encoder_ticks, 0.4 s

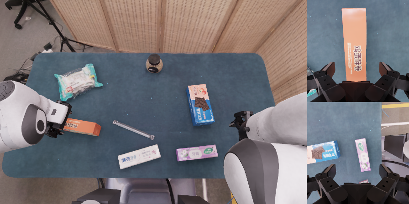R joints -1 -42 0 -153 -1 112 45, 332 -259 315, 1 -2 -100, -100 1 -1, 85. L joints 11 -8 10 -154 2 145 70, 384 387 135, -1 -1 -100, -99 12 1, 85. Camera 245 -7 838, 35 2 -94, 7 -100 0
2036,1574,2051,312,2037,3320,2558,85,2171,1960,2156,300,2071,3700,2845,85

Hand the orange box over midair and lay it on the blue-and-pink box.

2036,1574,2051,312,2037,3320,2558,85,2164,2087,2154,297,2041,3835,2850,85
